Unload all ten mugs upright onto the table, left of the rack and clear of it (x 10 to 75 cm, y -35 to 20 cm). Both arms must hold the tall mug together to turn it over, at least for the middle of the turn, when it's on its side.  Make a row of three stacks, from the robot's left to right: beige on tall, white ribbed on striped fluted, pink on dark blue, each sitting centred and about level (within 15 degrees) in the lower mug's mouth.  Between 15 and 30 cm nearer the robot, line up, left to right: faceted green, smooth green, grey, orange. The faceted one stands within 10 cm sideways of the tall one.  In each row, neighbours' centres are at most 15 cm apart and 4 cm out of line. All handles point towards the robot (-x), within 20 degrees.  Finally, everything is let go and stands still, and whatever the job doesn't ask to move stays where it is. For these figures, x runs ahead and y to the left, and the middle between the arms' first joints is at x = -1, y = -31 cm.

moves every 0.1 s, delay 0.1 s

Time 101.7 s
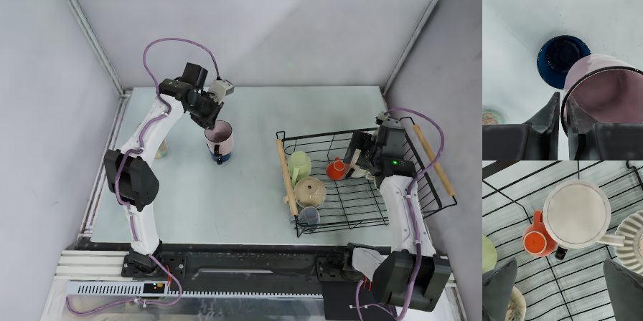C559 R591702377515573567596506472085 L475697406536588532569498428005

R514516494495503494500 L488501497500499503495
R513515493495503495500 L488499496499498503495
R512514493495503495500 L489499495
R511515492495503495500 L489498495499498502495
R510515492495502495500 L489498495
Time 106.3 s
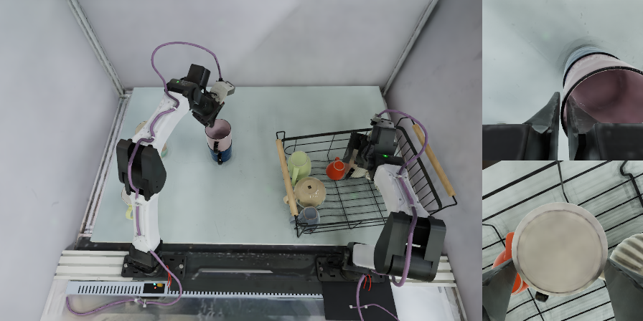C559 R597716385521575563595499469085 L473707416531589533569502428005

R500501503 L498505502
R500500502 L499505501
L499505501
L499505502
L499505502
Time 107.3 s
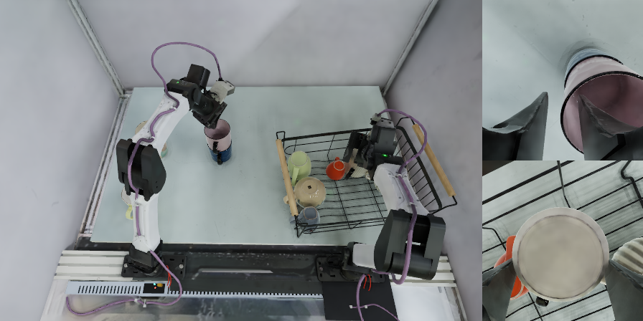C559 R598717386521575563595499469085 L473707417531589534570503428030

R500500500500500500482 L500486497
L500472497
R500486502501500500490 L503460492497499496500
R501472504503500499490 L505454484495498493500
R501457505503500499490 L507465472491496488500
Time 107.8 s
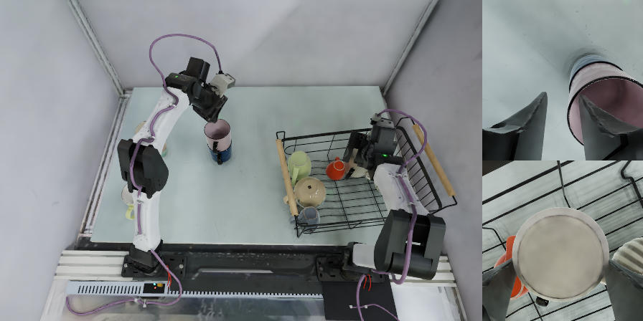C559 R597716386521575563595499469085 L474700420533587537570504428031

R502443506504501499490 L511475466488495484500
R503438509506501498490 L511485465487495483500
R498435505508500500490 L512479464488495481500
R492438498508500502490 L514470466491494479500
R488441493507500503490 L515467471493494478500
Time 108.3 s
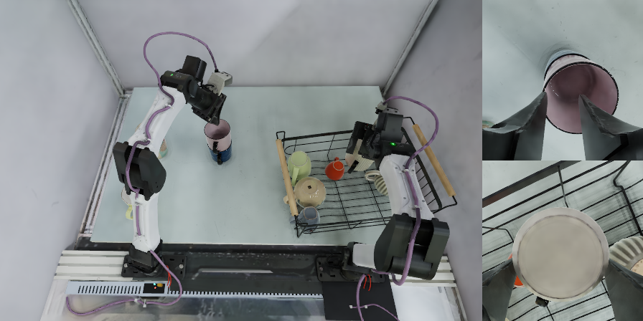C559 R597705386520576562595499469085 L476697413542586529573487433031

R478440491510500506490 L516468472494494477500
R469441490513500509490 L517469474494494477500
R464445490514499510490 L517471475494495478500
R458448491516498513490 L518469476494495477500
R455450494517498515490 L519468475493494476500
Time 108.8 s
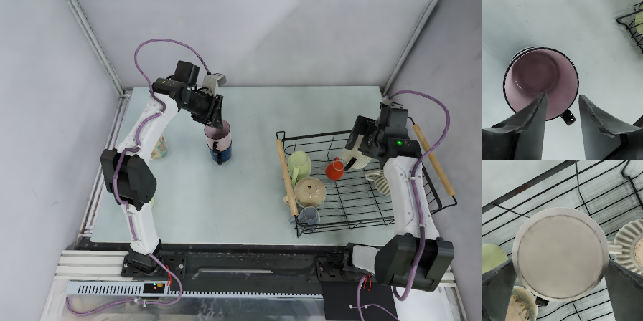C559 R592694382516576563594507467085 L480693405554580527575469441031

R460454497517499514490 L517469477494495477500
R457456498519499516490 L517467476493495476500
R456457498520499518490 L518465475493495474500
R464463499518500515490 L515468478494496478500
R462463499518499517490 L516466476493496476500
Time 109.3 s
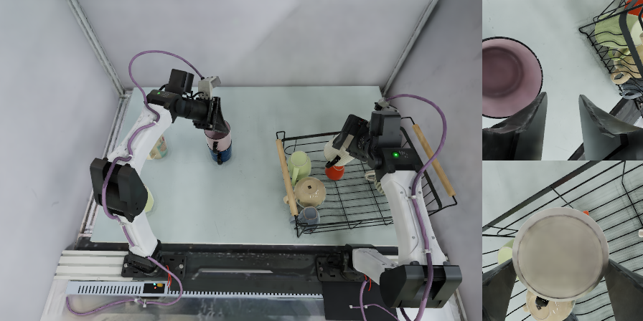C559 R576685378502569572592528471085 L485689397569567525570446453031

R460460501520499519490 L517463476493496475500
R468463504518499516490 L514469478494497479500
R466457500520499518490 L514465477493497477500
R465452498521499521490 L514462476493497475500
R470455500519499517490 L512468478494499479500
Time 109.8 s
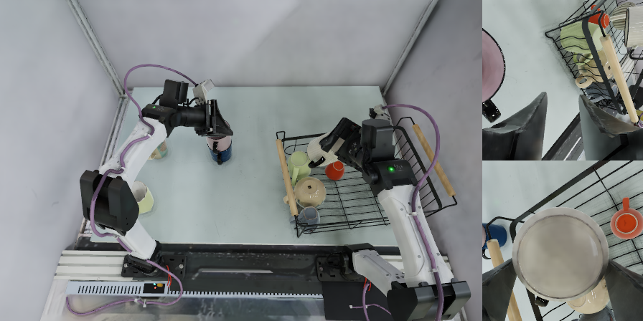C559 R564681375490562577585545474085 L488684391580554526559428464031

R468451495519498519490 L512465476493499478500
R468448494520498522490 L513461476493499476500
R474453496518498518490 L510469478493500480500
R472452491518497521490 L510465475492500478500
R471450489517497523490 L512461474492500476500
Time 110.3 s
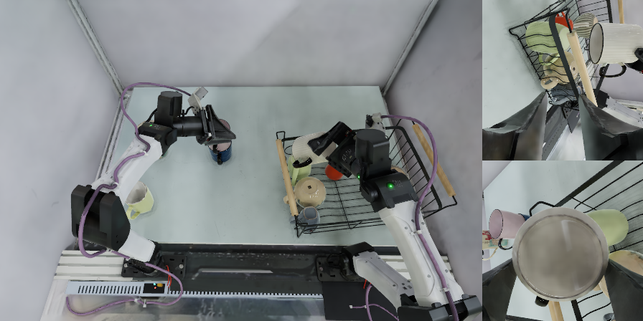C559 R553675370478553582576562481085 L491680384589538527544414476031

R465451484516495526490 L511462468490500473500
R462451480515493528490 L511458465489500472500
R464454481514494529490 L511454466490501471500
R464458482513494530490 L512453465490501470500
R466462483512494529490 L510455467490502472500
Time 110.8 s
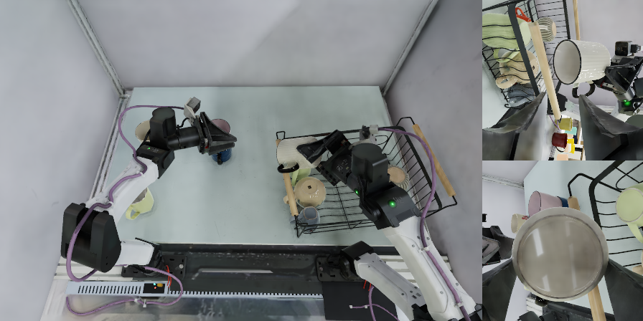C559 R543671363463543582563577488085 L492674377594519529523403490031

R471462486511495527490 L508459471491502474500
R477460490511497525490 L506462478493501478500
R486457496512500520490 L504469485496500484500
R488457497512500519490 L506473488497500488500
R490458498512500518490 L507476490498499490500
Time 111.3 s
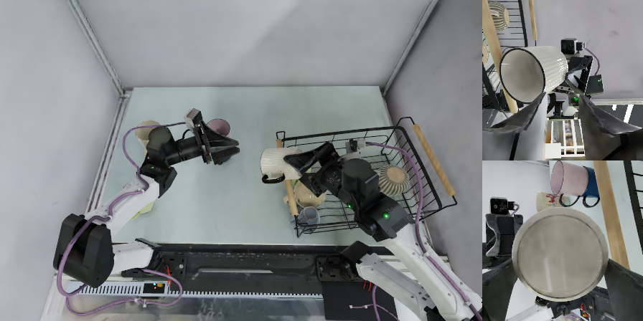C559 R531672356447535578546588491085 L495665367596496528495400503031

R490460497512500517490 L508481490498500491500
R490461496512499516490 L508484490498499492500
R491460496512499516490 L507485492498499493500
R492459496512499516490 L507485492498499493500
R492459496512500516490 L506484492498499493500
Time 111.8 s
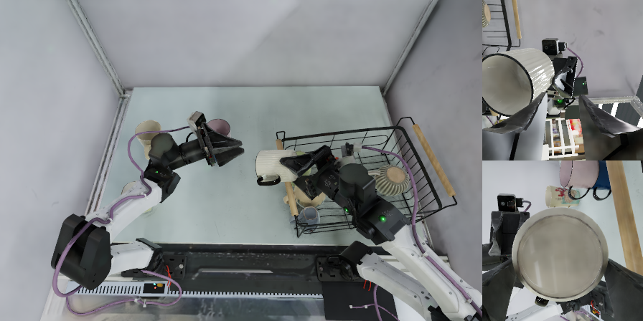C559 R528672354444531576540591492085 L498662364595490528488401506031

R493459497512500515490 L505486493499499494500
R495459498511500514490 L503488495499499496500
R498459501511501513490 L501489497500499497500
R499459501511502512490 L501490497
R499459501512502512490 L501491496
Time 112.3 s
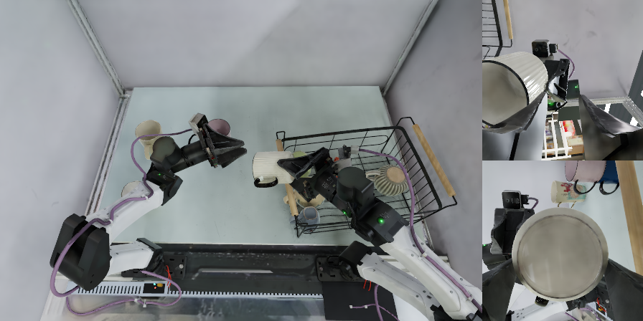C559 R526672353441529575536593492085 L499661363595486529483402508031

R500460501512501511490 L501491496
R500462501511501511490 L501492496
R500467501509501509490 L501495498
R499475501507501507490 L501497500
R499482501505500504490
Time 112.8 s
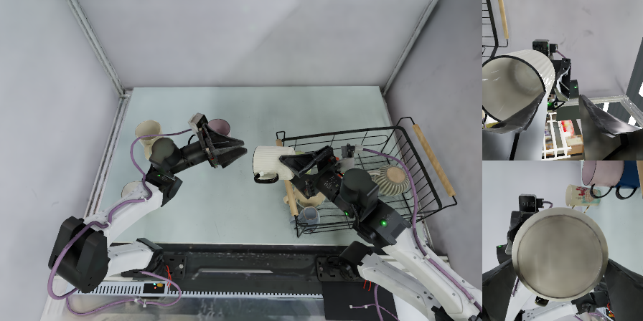C559 R526666353440520578529596498085 L499659362594484529481402507031

R499486500504500503490
R500491500
R500494500
R500496500
hold
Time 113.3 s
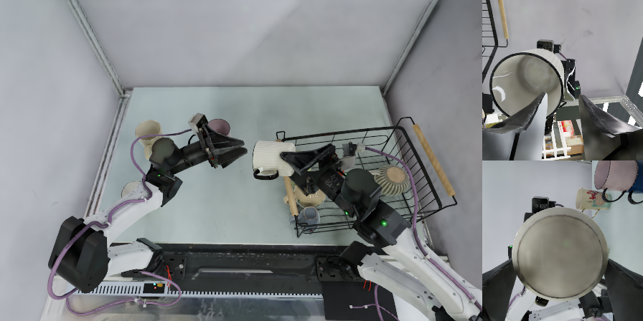C559 R526662354440515579526597502085 L499659362594484530481402507031

hold
hold
R500503499
R500503499
R500503500
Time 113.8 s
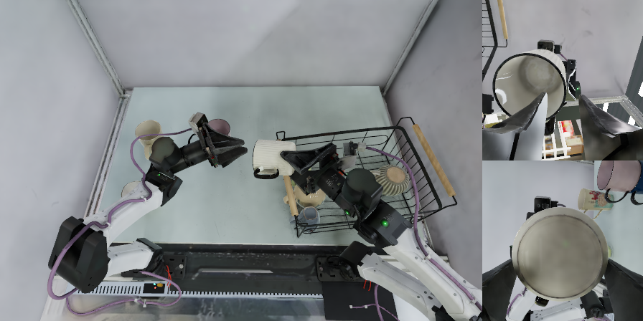C559 R526661354440514579525597502085 L499658362594484530481402507031

R500503500
R500503500
R500502500
R500503500
R500503500
R500502500
R500503500 L509498499501502499514
R500503500 L517496498501503499514
R500502499 L517496498501503498510
R499502500 L516495499501502498500
R499503500 L512494500502500497500
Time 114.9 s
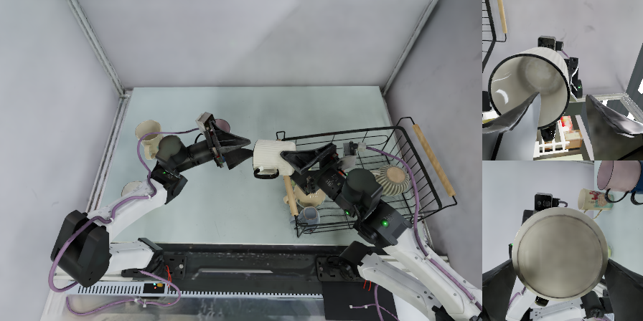C559 R526661354440514579525597502085 L504658361595485526482402509045

R500502500 L512492500502500497500
L510492500503500497500
L508492500502499498500
R500502500 L507492500502499498500
R500502500 L508493499502499498500
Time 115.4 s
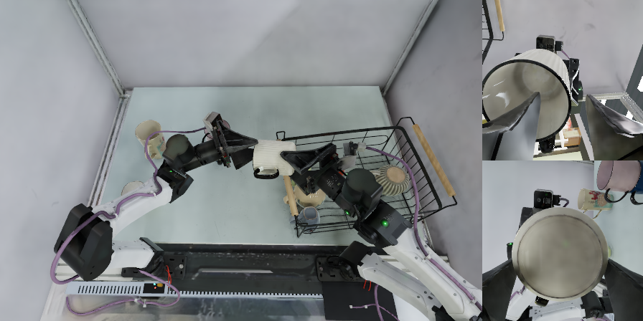C559 R526661354440514579526597502085 L509657360596484524481402509045

L508496500
L506499501
L503499502
L501498503
L500498502
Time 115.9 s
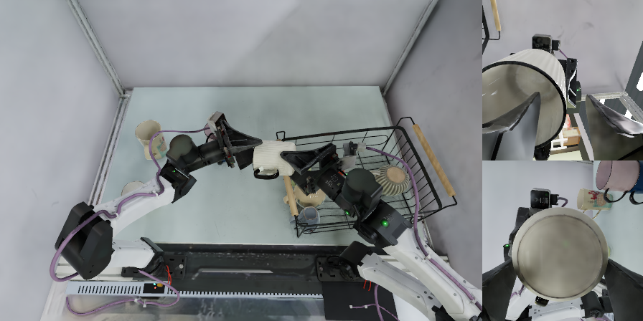C559 R526662354440514579526597502085 L511656359596483524480402509045

L500499502
hold
hold
hold
hold
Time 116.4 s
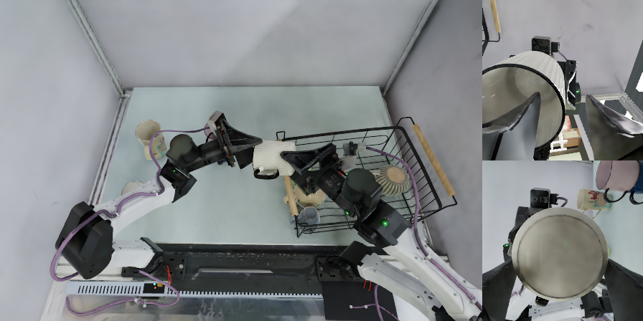C559 R526662354440514579526597502085 L511656360595483525480402509045

hold
hold
hold
L500500499501500500460
L500501500500500500460
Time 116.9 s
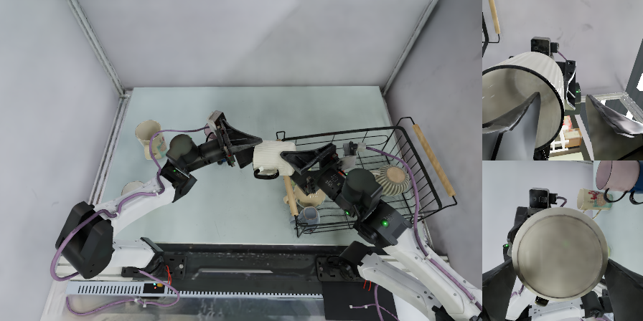C559 R526662354440514579526597502085 L511655360595482525480402508045

L500501500500500500467
R500502500 L500500500499500500495
R500502500 L500500500499500500495
R500502500 L500501500499500500495
R500502500
R500502500
R500502500
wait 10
R500501500499500499514
hold
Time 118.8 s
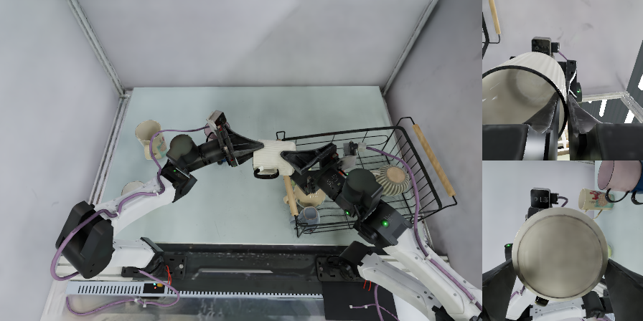C559 R526661354440514579525597502085 L511655360595482525480402507005

L500500501
hold
R506497490500500501500
R511496481
R520496471 L492503503502499501495
R527496466500501500500 L484507505503499503495
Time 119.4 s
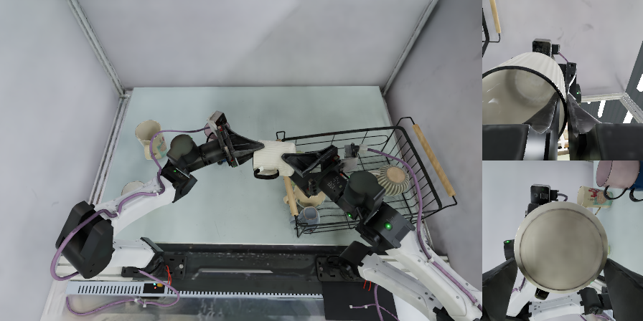C559 R527661350439513578525597503085 L511656360595483525480402509005

R526501473498502499500 L482508503504499504495
R527516477496502491500 L479510503507499508495
R527533481493501482500 L479508498510500512495
R522535485493501481500 L483501493512501510495
R517535489495499478500 L483505492513501514495
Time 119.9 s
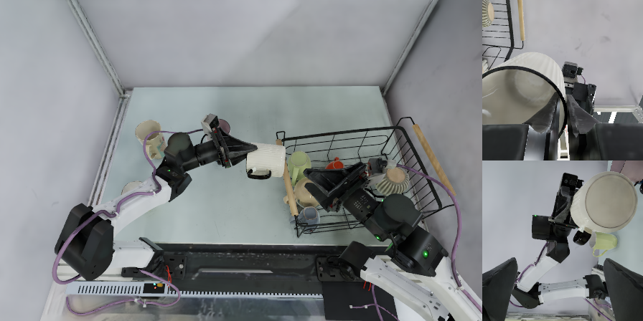C559 R536654338437505578522597511085 L507665364595494529490401511005

R509540494496497475500 L484510493513502517495
R505545501496495471500 L482515495514501521495
R505544505497495471500 L480514497514501523495
R502542508497492471500 L480510497516502523495
R499542509496489471500 L479507498516502523495
